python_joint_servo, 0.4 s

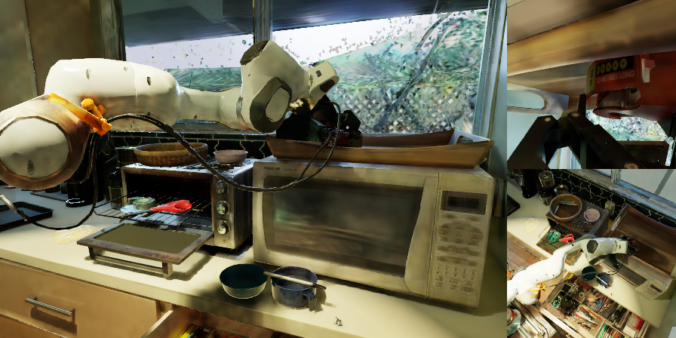R joints -24 46 -5 -48 6 153 -4, 854 -421 370, 76 -38 -53, 44 90 -1, 68. Camera 25 -605 436, 86 48 -19, 48 -88 -1
arm.servo_j([-0.411, 0.801, -0.093, -0.833, 0.111, 2.678, -0.062])
arm.gripper.move(0.068)

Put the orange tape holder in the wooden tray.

arm.servo_j([-0.423, 0.818, -0.086, -0.826, 0.123, 2.718, -0.063])
arm.gripper.move(0.028)
